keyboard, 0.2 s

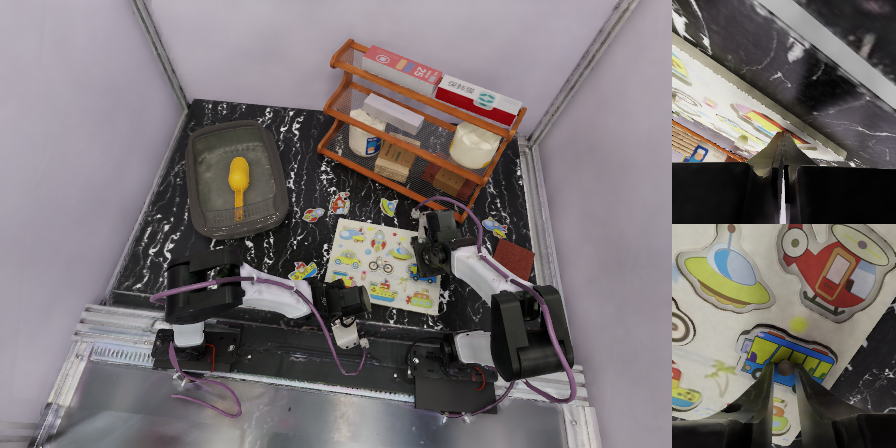R 236 948 381, -11 92 37, 97 2 24, 13. L 16 960 339, 28 87 41, -85 42 -30, 0. Camera 975, 1 88 48, 100 -1 0

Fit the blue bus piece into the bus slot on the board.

R> x13
